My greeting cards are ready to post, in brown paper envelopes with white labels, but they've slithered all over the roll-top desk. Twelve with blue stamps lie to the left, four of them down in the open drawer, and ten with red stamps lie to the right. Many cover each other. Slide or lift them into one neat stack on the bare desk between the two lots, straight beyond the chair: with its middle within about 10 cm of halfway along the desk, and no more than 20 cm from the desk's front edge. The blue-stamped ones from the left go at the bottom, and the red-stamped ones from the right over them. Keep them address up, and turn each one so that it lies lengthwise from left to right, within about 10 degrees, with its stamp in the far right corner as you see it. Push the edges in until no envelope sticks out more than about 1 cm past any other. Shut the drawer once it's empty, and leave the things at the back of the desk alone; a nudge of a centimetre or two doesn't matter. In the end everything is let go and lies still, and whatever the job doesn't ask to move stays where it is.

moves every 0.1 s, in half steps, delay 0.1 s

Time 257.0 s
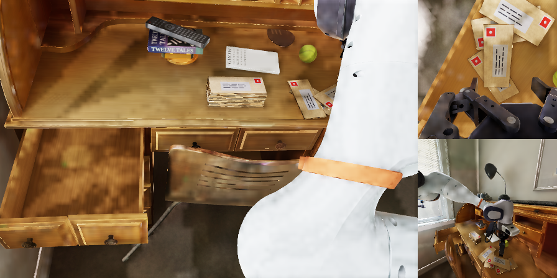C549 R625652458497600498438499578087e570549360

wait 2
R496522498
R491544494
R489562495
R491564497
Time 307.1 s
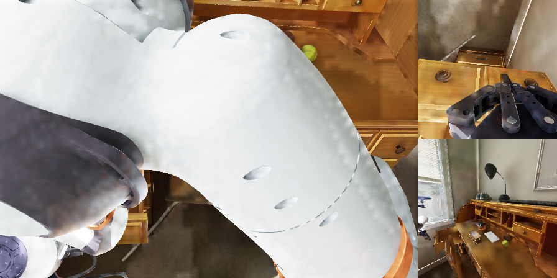C549 R440698331492592539403501477000e485537299

R497498502
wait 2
R499514506
R498526508
R497534521
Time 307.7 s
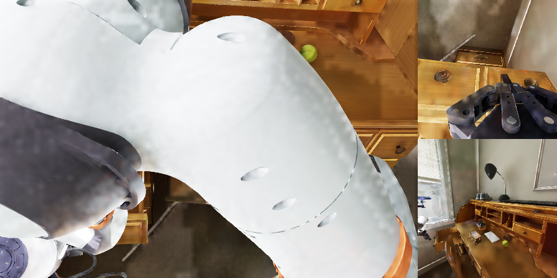C549 R440699332492592539403501478000e484538299

R494530533
R493516551501502502500
R493508558
R491502562504500502500
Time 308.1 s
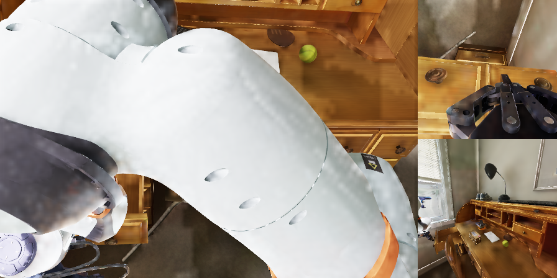C549 R439704340492591540402501479000e481543303

R492502563507498503500
R491500576511500502500e505512540
R491500576511500502500e508510548
R490500574511500502500
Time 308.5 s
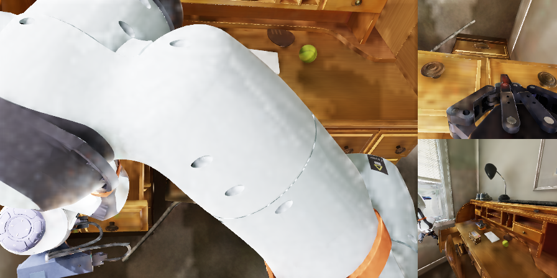C549 R438704353490589544402500478000e481546308

R490500574511500502500
R489500573511500502500
R489500570509500503500e510514544
R490500574509500503500e517512554
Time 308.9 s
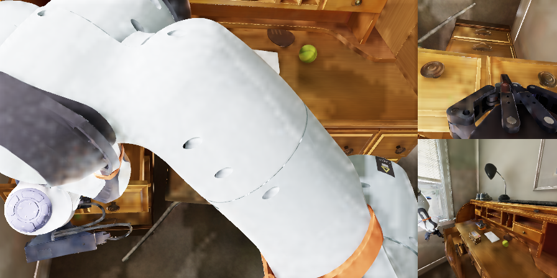C549 R436704368489585551402500478000e482549316

R489500577509500503500
R491500576510500501500
R489500570511500502500
R489500566509500503500e515516540
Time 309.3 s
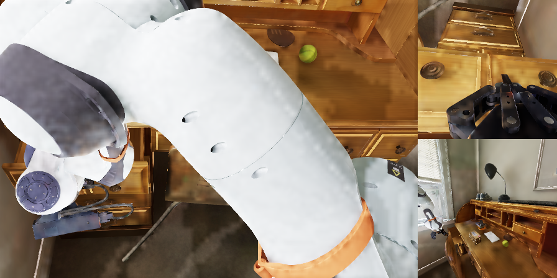C549 R435704381488582556402500478000e484551323

R490500567509500503500e521516549
R493498568508500502500
R494498562507500500500
R490500550
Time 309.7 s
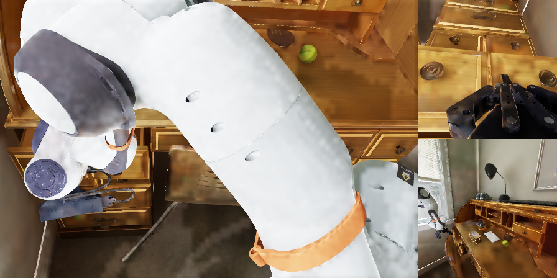C549 R434704394487579560402500478000e487555330

R491500547e515516533
R494500548e521514539
R496500544
R497500528
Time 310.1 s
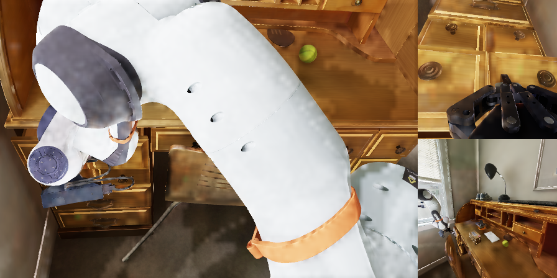C549 R433704402486578561402500478000e489558334

R494500516
R497500517
R498500523
R500500517
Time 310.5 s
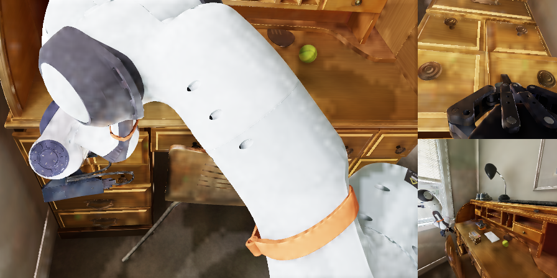C549 R432704406486578561402500478000e490559336

R500500517
R500500517
R500500517
R500500517
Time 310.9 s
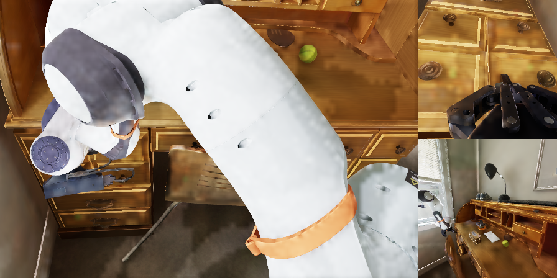C549 R432704408486578561402500478000e490560337

R500500514e509504513
R499500513
R499500510
R500500507
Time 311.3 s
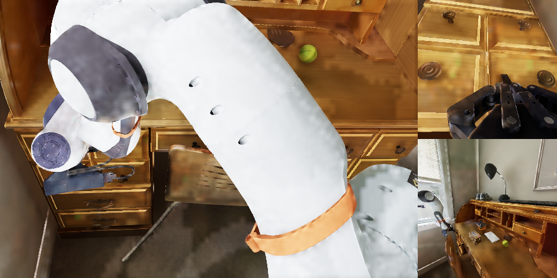C549 R431704409486578561402500478000e491561339

R501500504
R501500504
R501500504
hold
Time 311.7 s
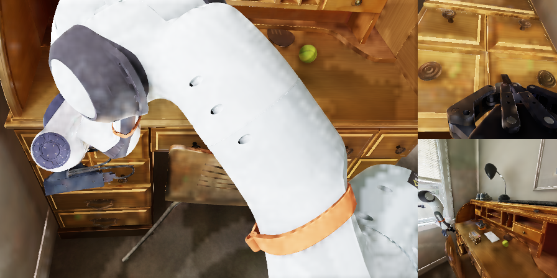C549 R431704410486578561402500478000e491561339

hold
hold
R503488479
R506478455
R509462434
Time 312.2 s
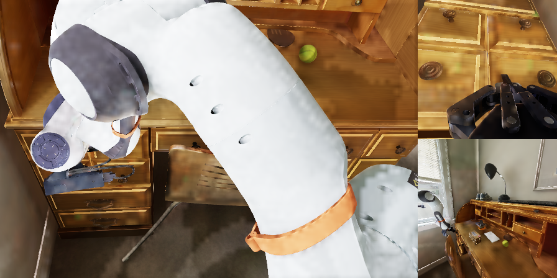C549 R432703408487578561402500478000e491559338

R507456432
R507452442500500500540
R509450448498500501540
R509446453498500501540e524442482
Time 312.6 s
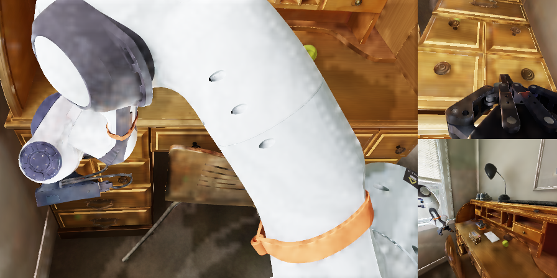C549 R432694397486578561402500478008e492548332

R509448456500500500540e525444480
R508472473499500498540
R504494485499500498540
R503506493498500501540
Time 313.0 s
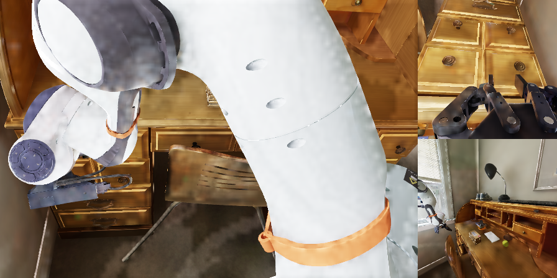C549 R433686391487578561402500478046e496539329

R500504493498500501537
R498500494500500500528
R500500493500500500518
R501500494500500500509
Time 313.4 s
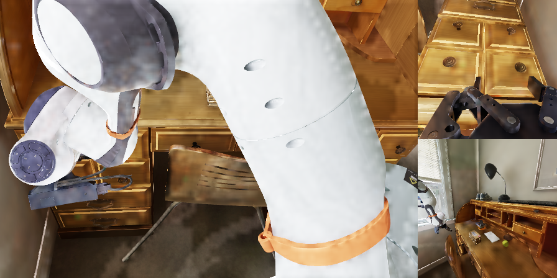C549 R434687391487578561402500478083e495540329

hold
hold
hold
hold
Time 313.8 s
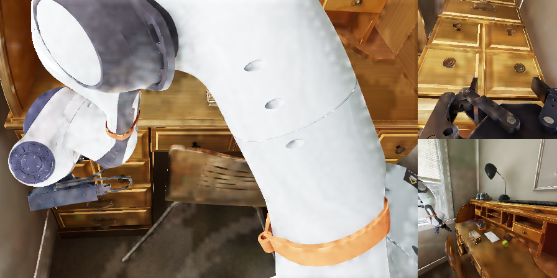C549 R434687390487578561402500478088e495540329

hold
hold
hold
hold
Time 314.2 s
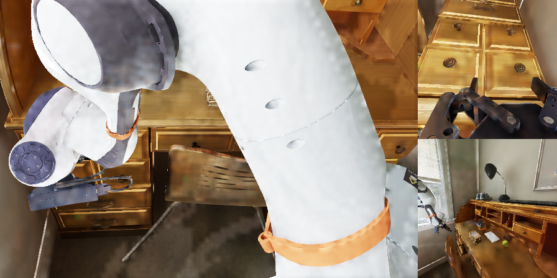C549 R434687390487578561402500478088e495540329

hold
hold
hold
hold
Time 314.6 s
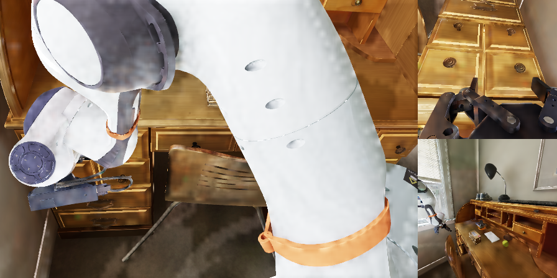C549 R434687390487578561402500478088e495540329

hold
hold
hold
hold
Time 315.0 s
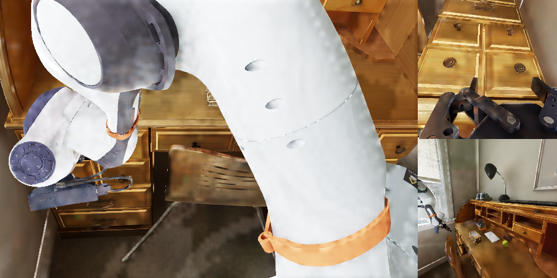C549 R434687390487578561402500478088e495540329

done
